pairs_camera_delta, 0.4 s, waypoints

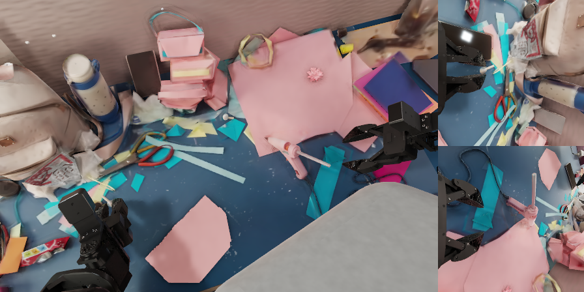R 320 17 882, -60 20 77, 14 -92 36, 57. L -256 139 823, -25 -29 92, 89 -45 10, 16. Camera 873, 0 -36 -93

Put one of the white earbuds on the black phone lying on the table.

R: position x=+0 y=+0 z=+0 rotation rx=+0.1 ry=+0.0 rz=+0.0 grip=+1 | L: position x=-42 y=+46 z=-18 rotation rx=-2.9 ry=-4.8 rz=-2.8 grip=-5
